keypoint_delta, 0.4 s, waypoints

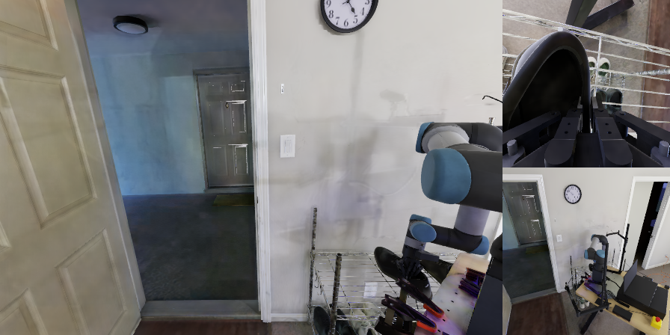R 692 780 760, -26 94 -24, -96 -28 -5, 7. Camera 519, -1 27 96, 100 4 0

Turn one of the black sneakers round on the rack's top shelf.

R448417511524500489542503472
